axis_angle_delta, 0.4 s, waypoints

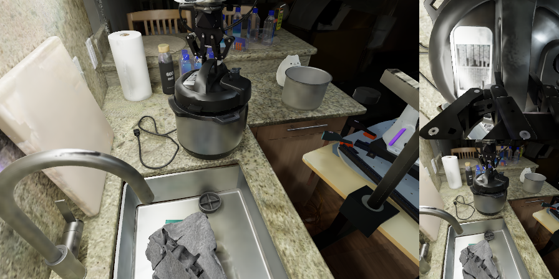R 569 -343 290, -1 1 -100, -69 73 1, 30. Camera 852 241 555, -33 -69 -64, -90 43 -1

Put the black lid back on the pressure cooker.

position: 0.2 -0.4 -1.6; rotation: -0.32 -0.43 -0.85 0.9; gripper: 0.0
